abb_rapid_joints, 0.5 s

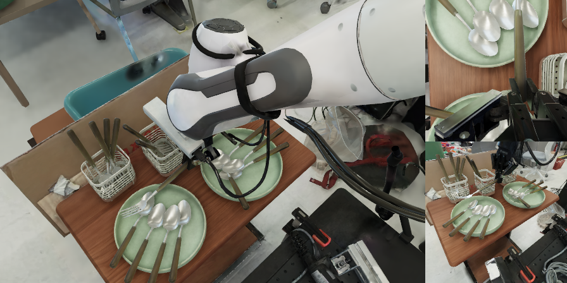R joints -30 25 30 -119 5 139 81, 584 34 117, -1 28 -96, 100 4 0, 14. Camera 236 252 822, 42 -35 -84, -64 -77 0
MoveAbsJ [-30.4,24.5,29.7,-118.7,5.4,138.8,80.6], vmax, fine, tool0;
g_MoveTo 14.5;

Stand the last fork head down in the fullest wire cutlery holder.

MoveAbsJ [-22.8,16.2,29.3,-115.9,-14.2,130.2,83.5], vmax, fine, tool0;
g_MoveTo 0.0;
